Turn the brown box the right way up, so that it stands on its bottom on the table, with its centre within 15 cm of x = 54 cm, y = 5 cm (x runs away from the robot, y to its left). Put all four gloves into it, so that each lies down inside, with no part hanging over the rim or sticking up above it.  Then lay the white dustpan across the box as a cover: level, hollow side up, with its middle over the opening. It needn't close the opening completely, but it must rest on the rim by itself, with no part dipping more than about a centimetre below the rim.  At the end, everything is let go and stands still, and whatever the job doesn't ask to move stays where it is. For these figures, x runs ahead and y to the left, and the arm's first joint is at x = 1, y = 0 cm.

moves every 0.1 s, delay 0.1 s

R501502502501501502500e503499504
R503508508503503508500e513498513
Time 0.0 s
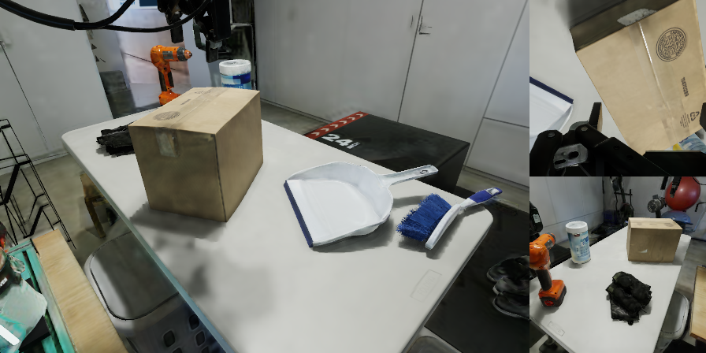C532 R466526392486596522426475563089e368467326

R507517517506505516500e527498527
R515525525510508524500e545499540
R526530531514510529500e562503549
R538532534518511531500e576510551
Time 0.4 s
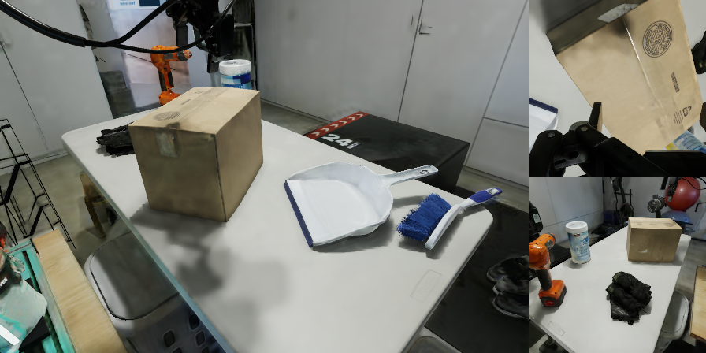C532 R467532398470589534438455565089e376467332

R546532533521511530500e583517547
R549528529522510527500e582523538
R546521523520508522500e572525527
R536511515515505515500e554521517
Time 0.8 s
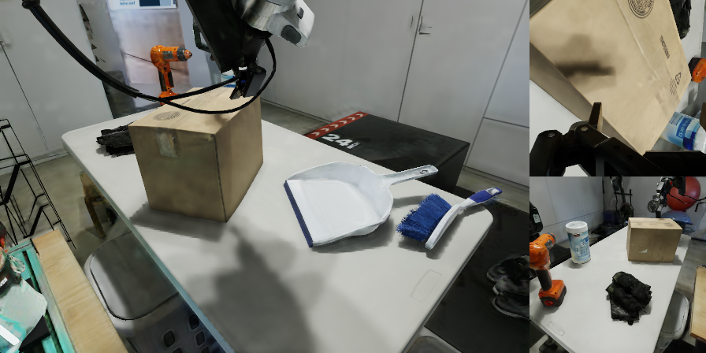C532 R479543407453568556464427559089e394471343

R523502509509502508500e533514509
R511494506505500503500
R504489505503499501500
R500488504
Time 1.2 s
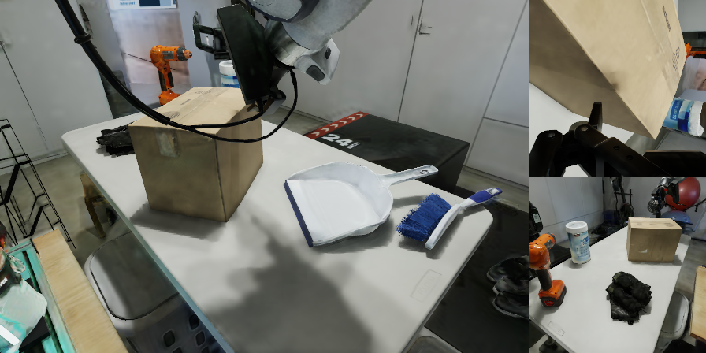C532 R484546409450561561471422555089e404475346

R500491502
R500493501
R500495501
R500497500
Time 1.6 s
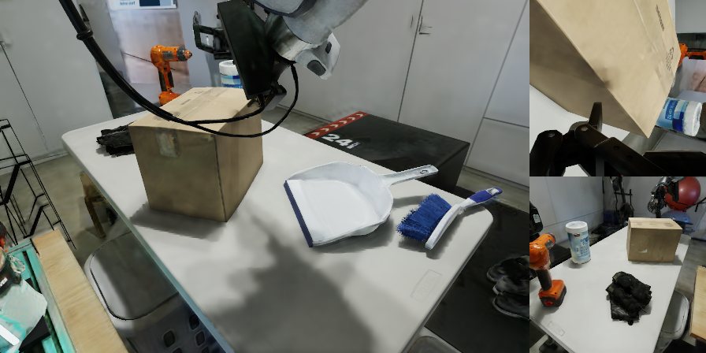C532 R484544409450560562470421553089e404475346

hold
hold
hold
hold
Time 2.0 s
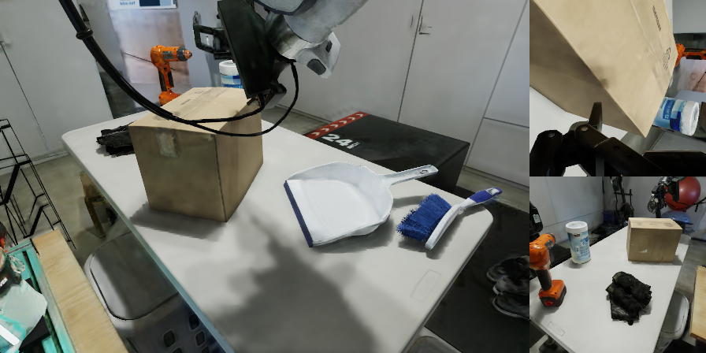C532 R484543409450560562471420553089e405475346

R498513504
R495524507
R493535510
R491543512
R490546512
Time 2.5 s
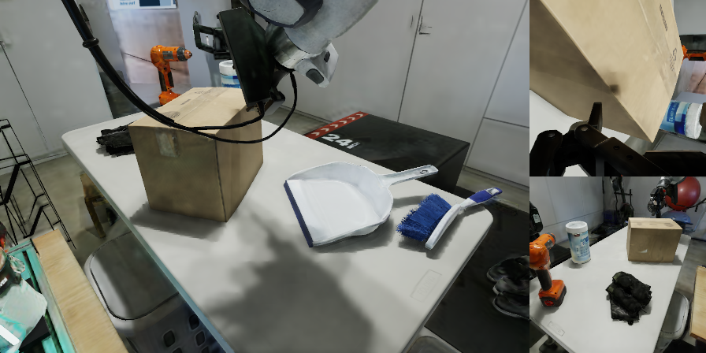C532 R483550411448559562472420553089e406476347

R489546511500500498500
R491542508
R492538505
R495533503501500497500
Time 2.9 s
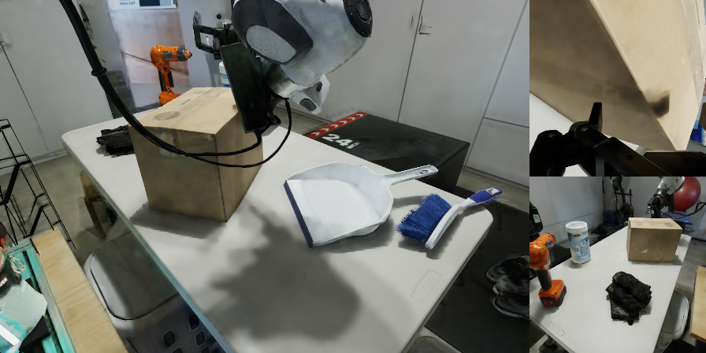C532 R481562414447559561472420553089e408477349

R496530501501500497500
R497521500501500497500
R497514500500501497500
R497510500500501497500
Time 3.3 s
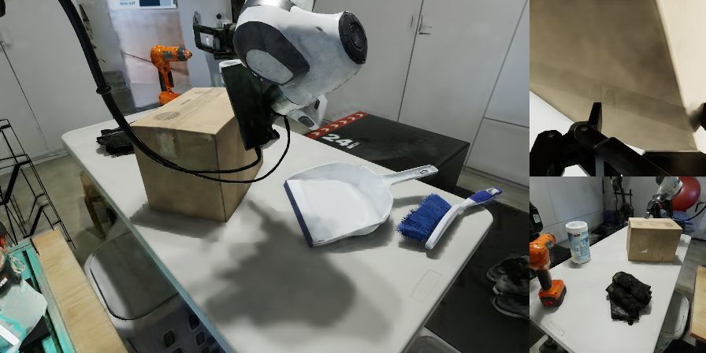C532 R481567414447558562472419552089e410478350

R497510500499501497500
R498510499499501497500
R499510499499502498500
R502509497498503499500
R505509496496503500500
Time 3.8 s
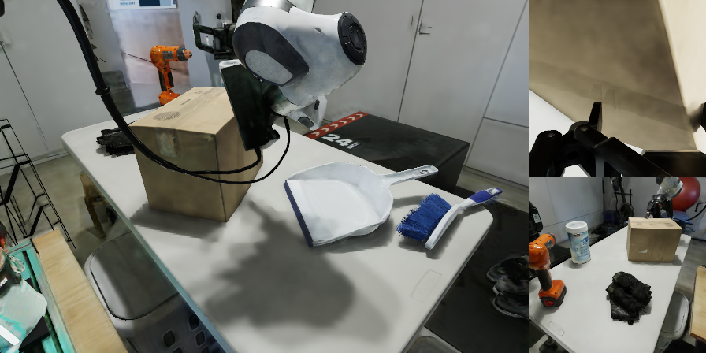C532 R481567414448558562472419552089e410478349

R513509492494505502500
R520509489492507505500
R527509486490509507500
R533510484490509509500
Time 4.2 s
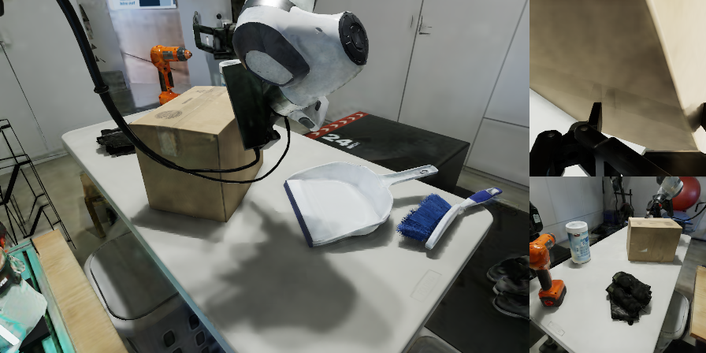C532 R483567413449559563477420556089e411479349

R536512482489510511500
R537513482488511513500
R537515481487511515500
R536516481486511516500
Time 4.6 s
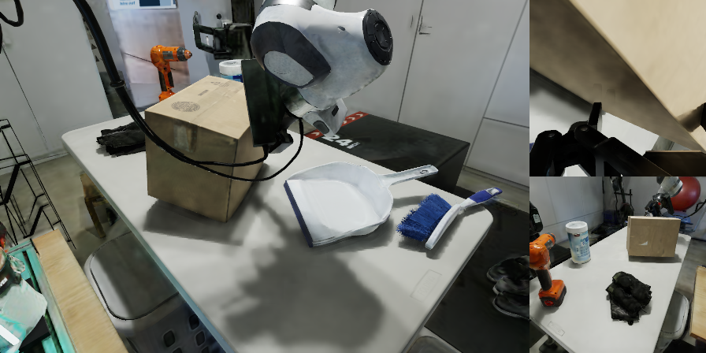C532 R493567409452559564491424564089e416482350

R536517482487510515500
R535518483487509515500
R535519483488508514500
R535519484489507513500
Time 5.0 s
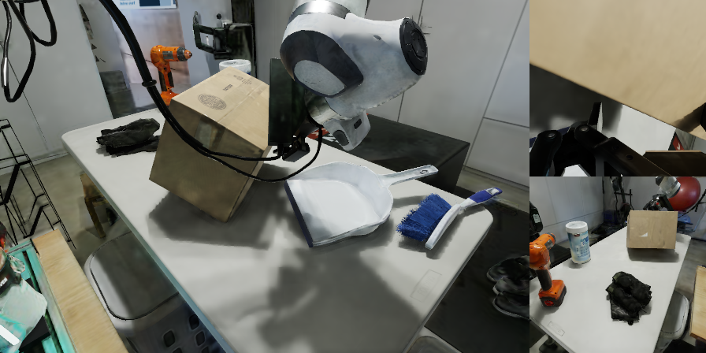C532 R503571404452560564508430571089e424489350

R533519486491506512500
R531519487492504511500
R521518491493503509500
R511518495494502508500
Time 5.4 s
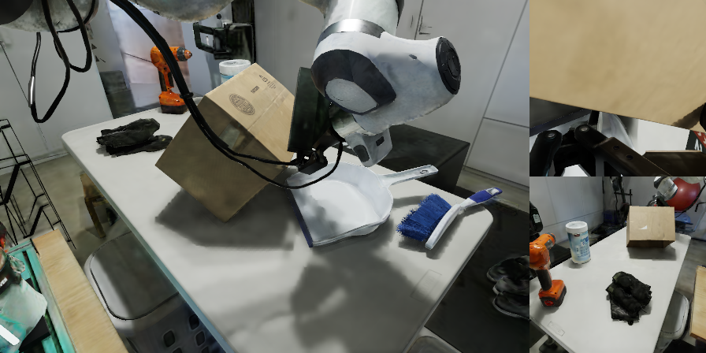C532 R512577401452560564518436575089e431496351

R494519500495502507500
R480519505495502507500
R468520508495502506500
R460522510495503506500
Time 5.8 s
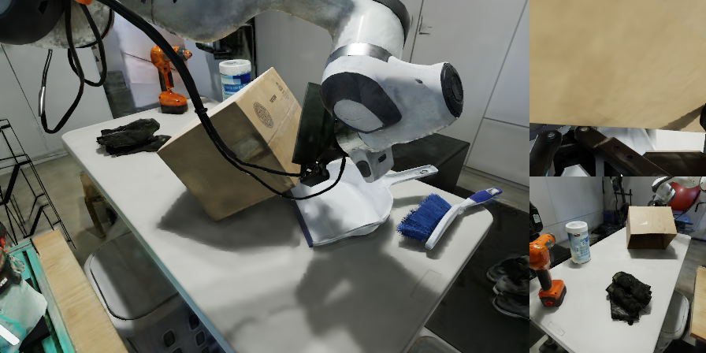C532 R510584401450560563523439576089e434499352

R466513507496503504500
R464510505496503504500
R462508504497503503500
R459511504497504503500
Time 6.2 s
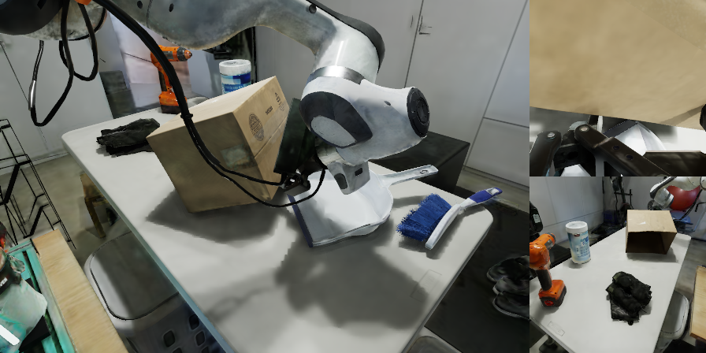C532 R502592405448560562527443578089e431497354

R457514505497504503500
R461514505497504503500
R466513505498503502500
R487505499
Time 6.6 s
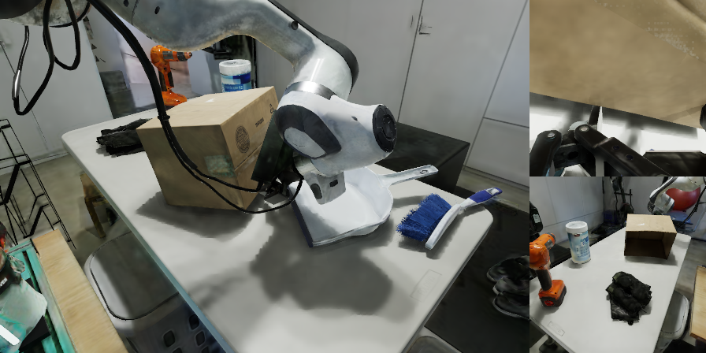C532 R492600407448560561531447579089e428494356

R507497494
R524484490499500498500
R535477487498498496500
R530456489495494492500
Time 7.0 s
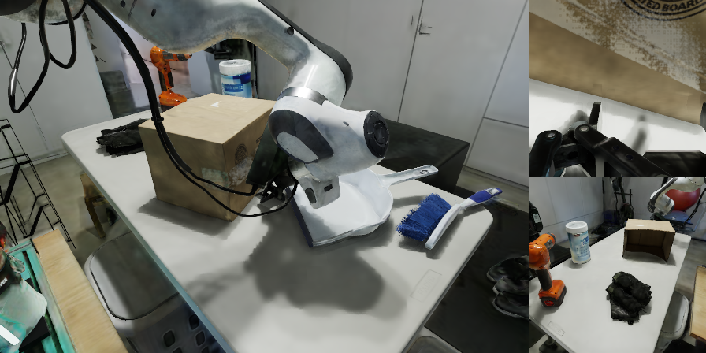C532 R496599405451562562531446578089e427493356

R520438491491490489500
R510424493488487487500
R503413495487486486500
R500410495486486485500
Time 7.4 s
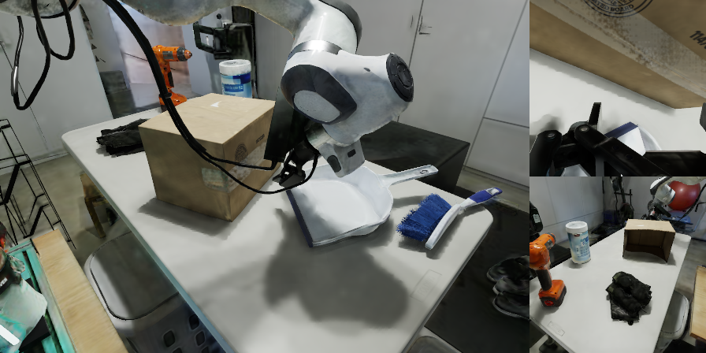C532 R502582404454572552514448585089e423489355

R499411493486487484500
R498438492489491490500
R496464492492496495500
R496487491494499500500
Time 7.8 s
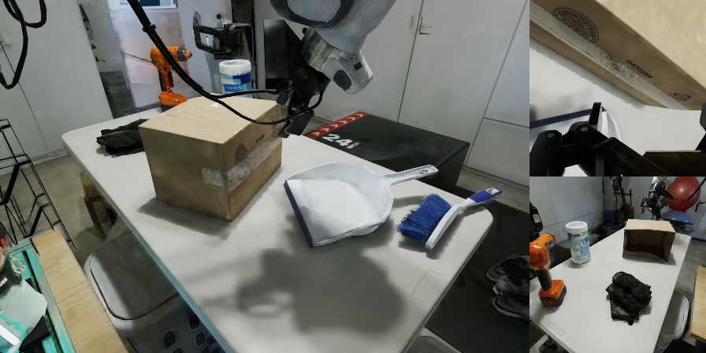C532 R503560405461583541497455589089e415482354

R497499490495500502500
R497500491495500502500
R497499493496500502500
R498497495497500502500
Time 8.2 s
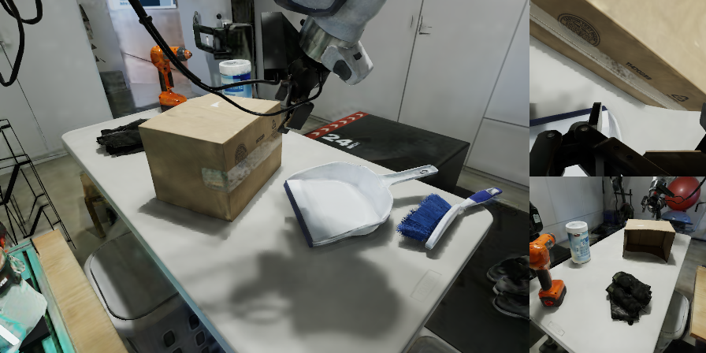C532 R502560403460583539497457590089e414482354

R499496498
R501497499
R502498500
hold
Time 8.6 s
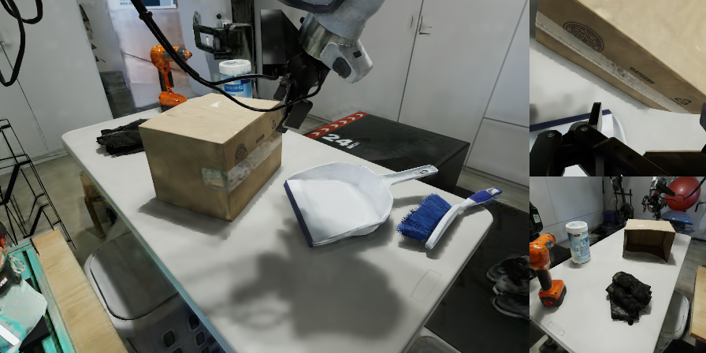C532 R502559402459583537498458591089e414482354

hold
hold
hold
hold
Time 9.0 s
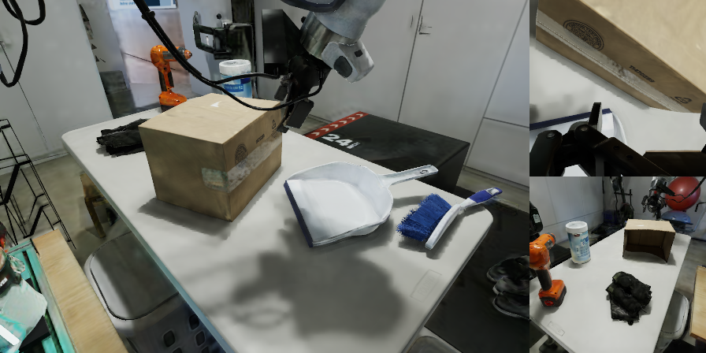C532 R502560402459583537498459591089e414482354

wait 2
R497492501496496494500
R494484502492491488500
R489478505489488483500
R485474508488486479500
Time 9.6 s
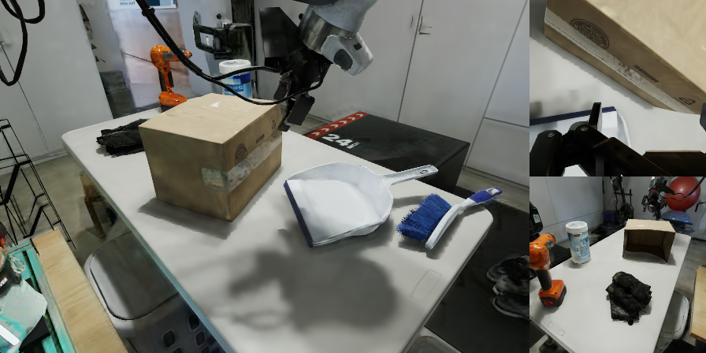C532 R502558402461587530492464593089e413481355

R479476509488486478500
R473481508489486479500
R466487509489486480500
R462491509489486480500
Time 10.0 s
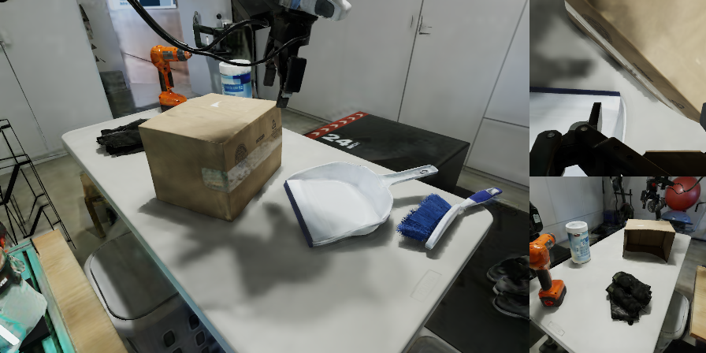C532 R499550405480598509469485594089e401475354

R457495511489485480494
R453498512490485480494
R449501514490485480492
R447503513490484480500
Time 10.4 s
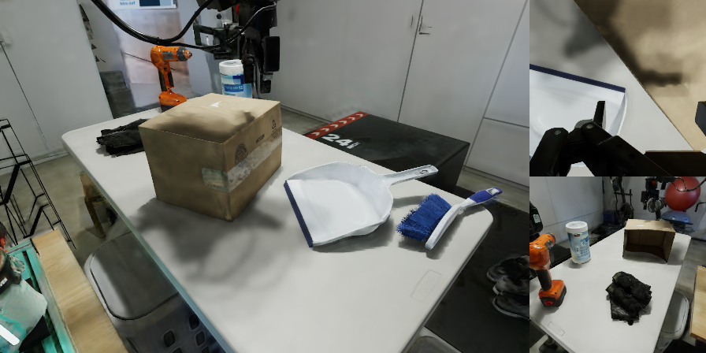C532 R489547410499600493455506589083e389470349

R446504513490484479495
R446504513490484479500
R446504513490484480495
R447504513490484480500
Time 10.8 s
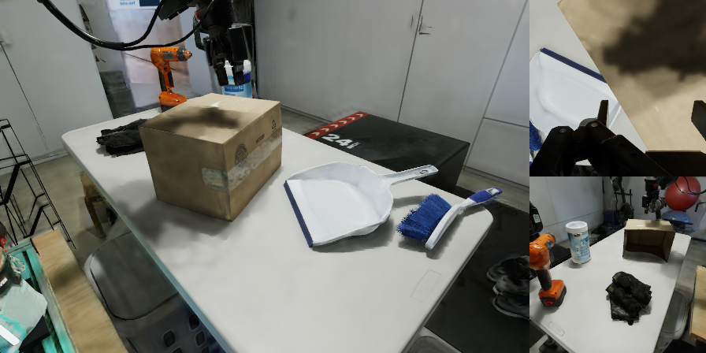C532 R477547415517597481446525580078e380468344

R449504512490483480494
R450504512490483480500
R451504512489483480495
R451504512489483480500
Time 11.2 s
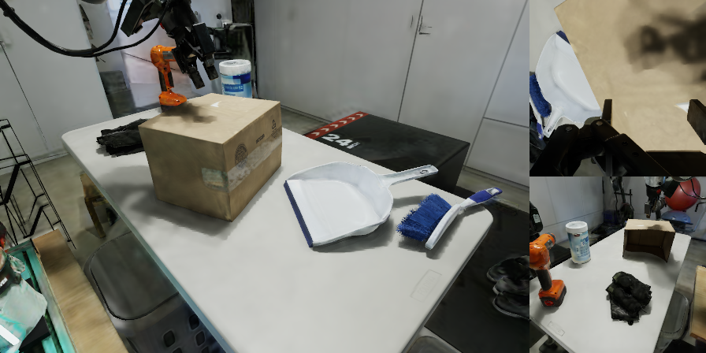C532 R462546421542587473442549565071e372467339

R452504512488483481500
R452504510488484481500
R454506508487484481500
R456508507487484480500
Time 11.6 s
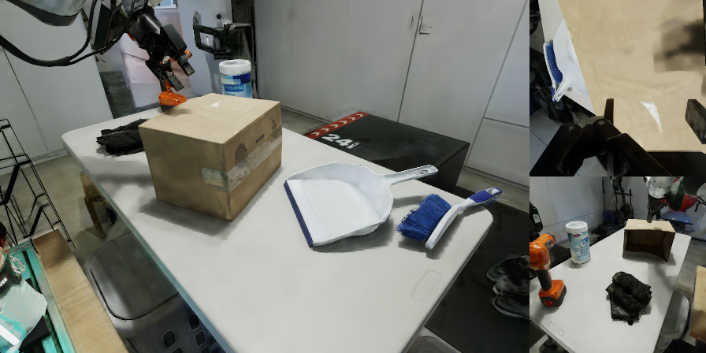C532 R449547428562573471444567549068e368467338

R469507502490488486500
R474510501491489487494
R479512501491490488494
R480514502491490488500
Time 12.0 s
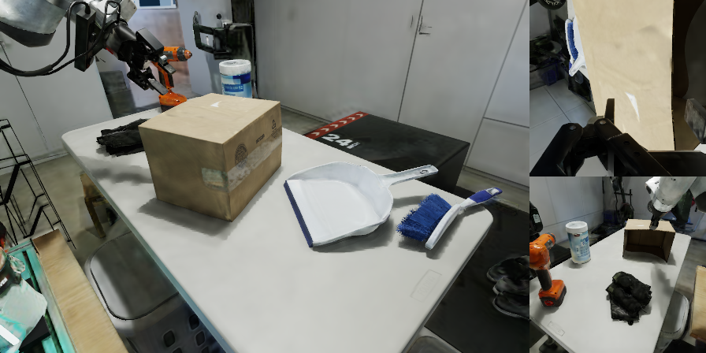C532 R440548430575560472451579536062e365467339

R483513501493493491500
R486514500494493493500
R489514499494494493500
R490514499494494494500
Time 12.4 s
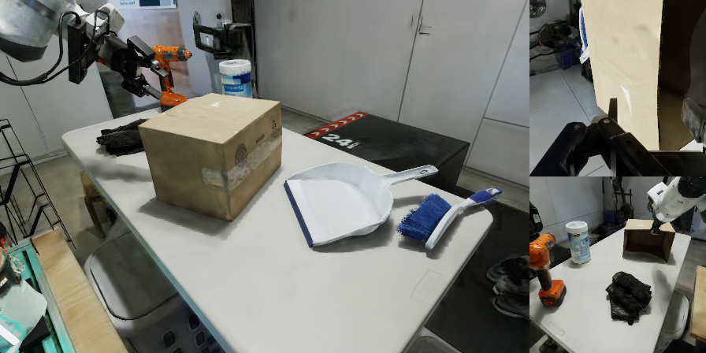C532 R437550432582551474455585528062e365467341

R489514498494494494500
R489513499495495494500
R490513498495495494500
R490513498495495495500
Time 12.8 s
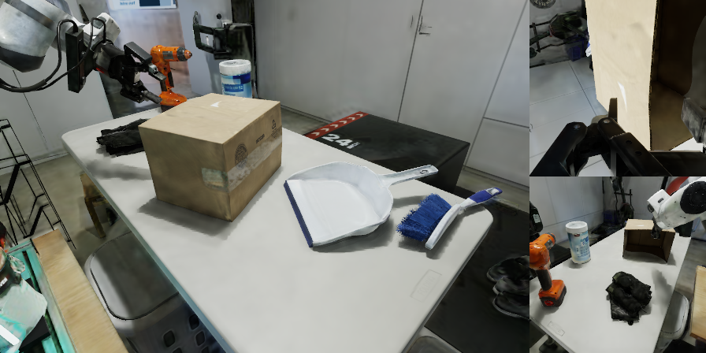C532 R435553433585546475459588523062e366467343

R491512498496495496500
R493509497497496497500
R494507496497497498500
R495505495498498499500
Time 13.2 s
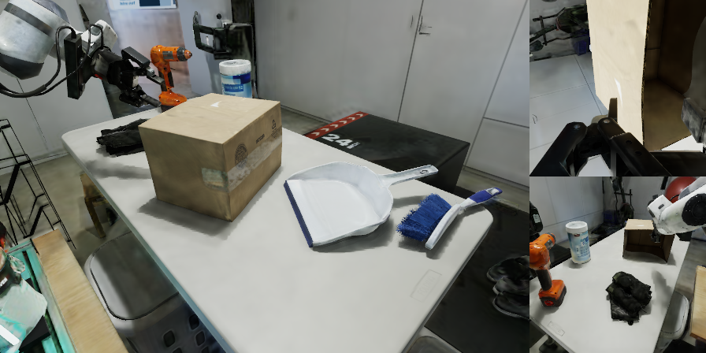C532 R434554434587543476461590520062e366467345

R495505495
R496505495
R496505495
R496504495
R497502496
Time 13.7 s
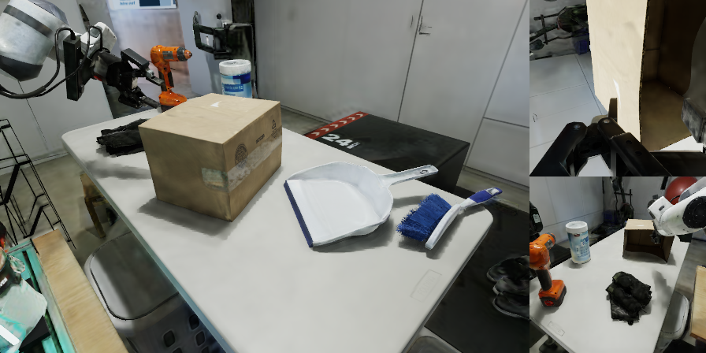C532 R433555433587542476461590519062e366467345

R499500497
R500499498
R501498499
R500498500
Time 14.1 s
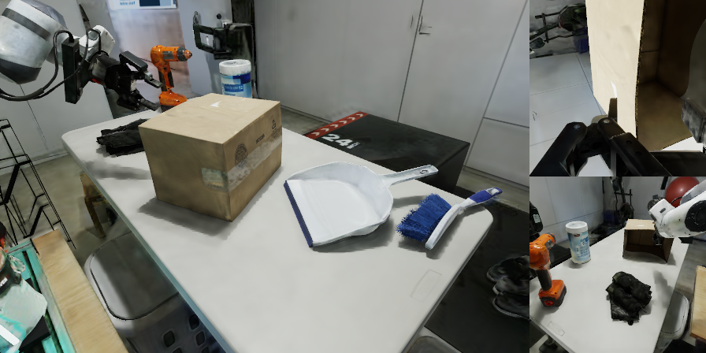C532 R432556432588542476462591518062e366467345

hold
hold
hold
hold
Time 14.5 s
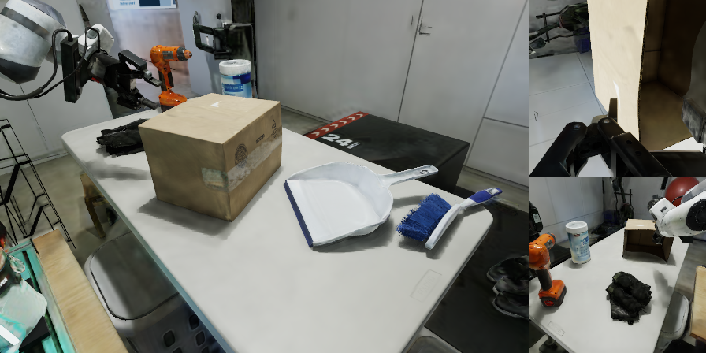C532 R432555432588541477462591518062e365467344

hold
R513507497
R526512494
R538516491
R545519489
R543519489500501500482
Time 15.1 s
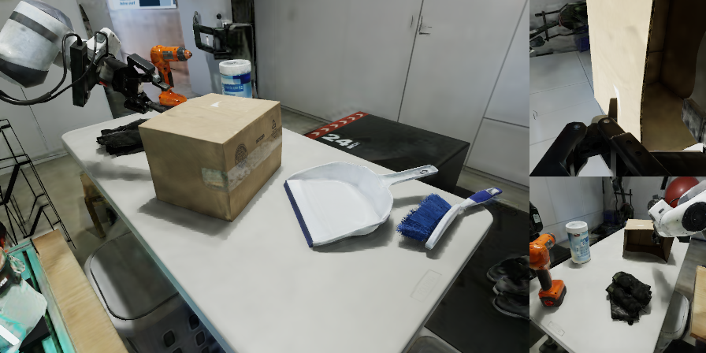C532 R441558430588541477462591518062e367467345

R539520491500501500482
R526514495500500500467
R516508499500500501478
R514496498501500501476
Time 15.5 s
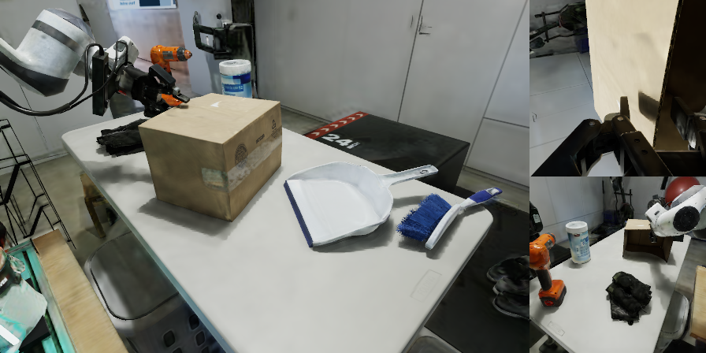C532 R450562427588541477462591517038e368467345

R518487496501500500482
R527479491500500500484
R533473487500500500491
R539470483499500501483
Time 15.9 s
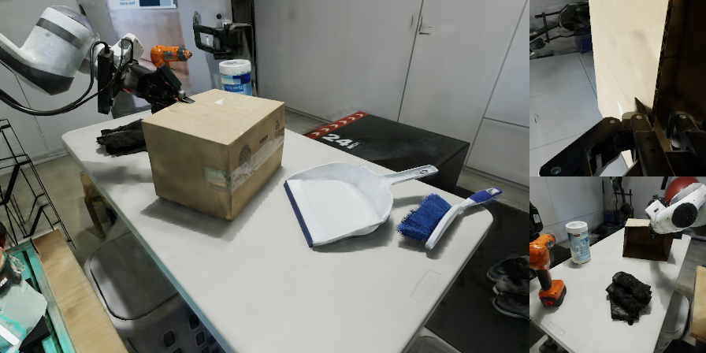C532 R454559426588541477463591519015e368467344

R541470481499500502488
R539475482499499502490
R532481485499499502492
R524488489499499502494
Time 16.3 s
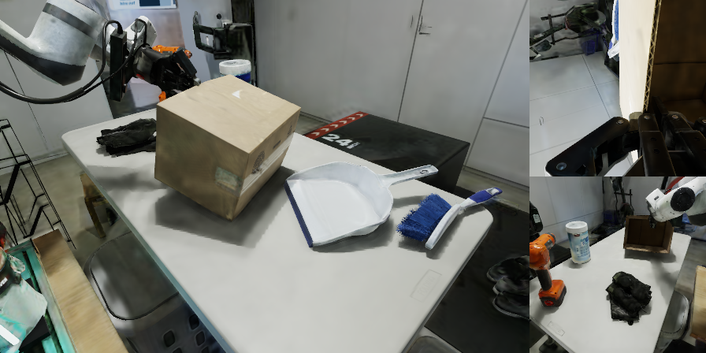C532 R467549419588540476464591519005e366467338

R519490492499499502495
R519489492
R517483493
R515478494
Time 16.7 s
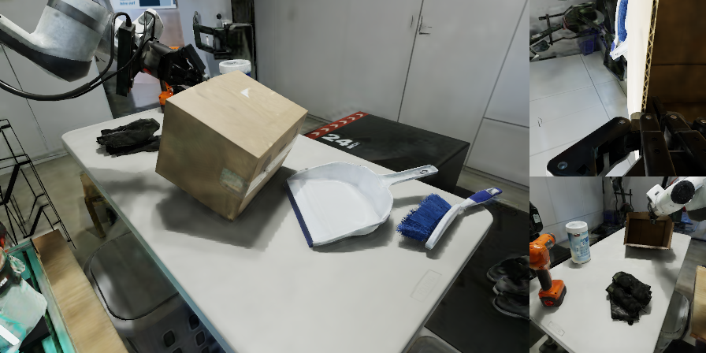C532 R471548417588542477462590520005e366467336

R511479497
R508483500
R507488501
R507491501
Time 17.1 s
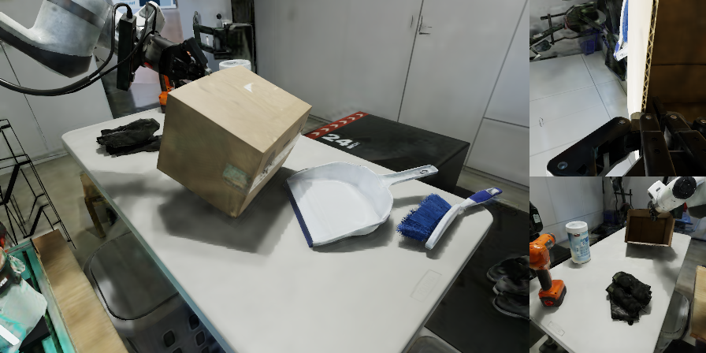C532 R472544416588542477462591519005e365467334

R507493501
R506493501
R505495502
R503498502
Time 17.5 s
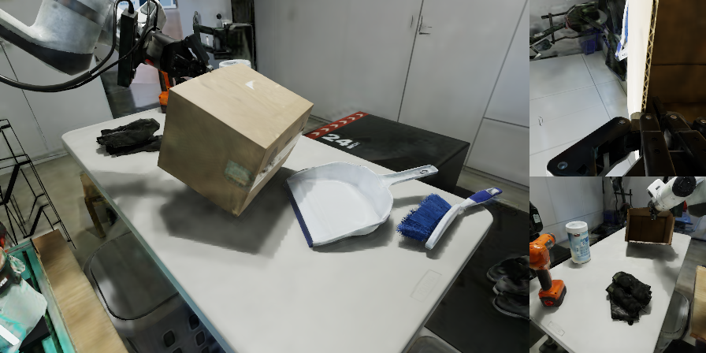C532 R474542416588541477462591518005e365467334

hold
R500502501
R500503501
R500503501
R500503501
R500502501
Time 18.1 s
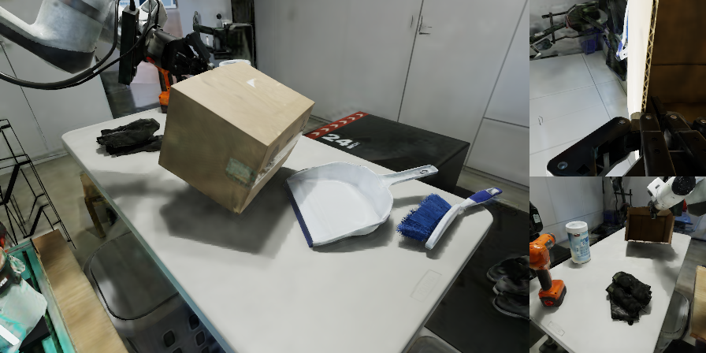C532 R474542416588541477462591517005e365467334

hold
hold
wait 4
R495495504504502507496
R491490508508503514496
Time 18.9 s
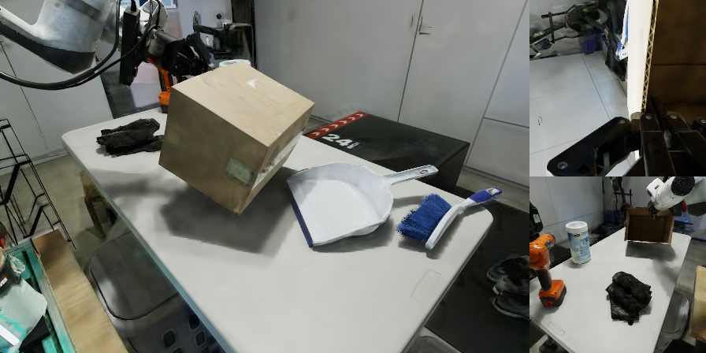C532 R474543417587543476461590519005e365467334

R488487512511503519496
R487484513512503521496
R485487513512503522496
R484492514512502522496
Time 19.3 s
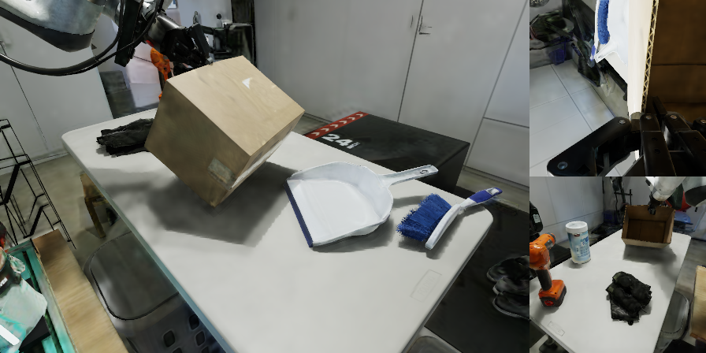C532 R471540420575563479445577532005e365467333

R483496514513502522496
R483499515513502522496
R483501514513502522496
R484503515513502522496
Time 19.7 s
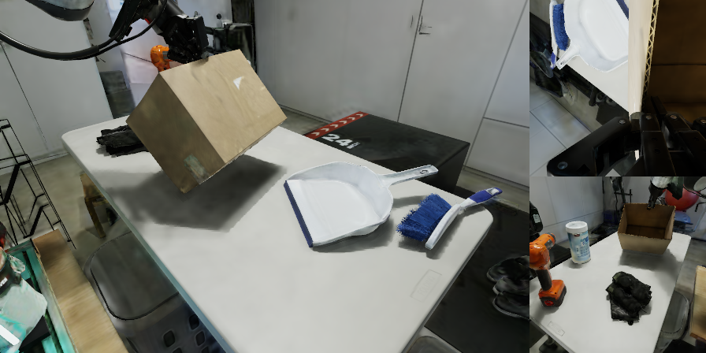C532 R466539424558581486431557544005e367467332

R484508516513502522496
R484512517514502522496
R485517518514502522496
R485521519514502522496
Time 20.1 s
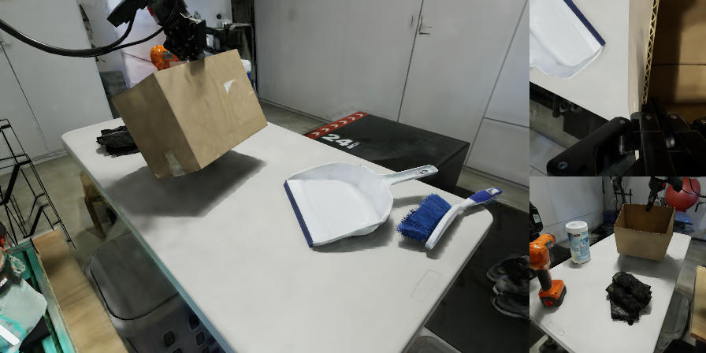C532 R462541428537593498422533553005e369467332

R487527517514502522496
R488532515514502522496
R501535504511501518496
R512537494509500514496
